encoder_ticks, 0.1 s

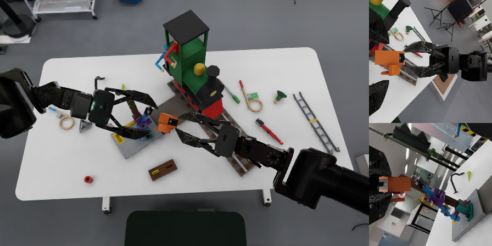R joints -45 -64 75 -119 152 9 -4, 413 10 248, 40 90 -17, -85 30 -43, 27. L joints -109 59 -131 -98 45 -32 -40, 418 78 266, -5 -87 -49, -86 29 -42, 62. Camera 161 -12 856, 39 1 -92, 0 -100 -1
1530,1320,2902,689,3772,2155,2000,27,810,2718,559,936,2563,1681,1593,62

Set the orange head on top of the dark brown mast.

1531,1320,2902,689,3773,2155,2000,0,815,2707,559,936,2553,1685,1605,63
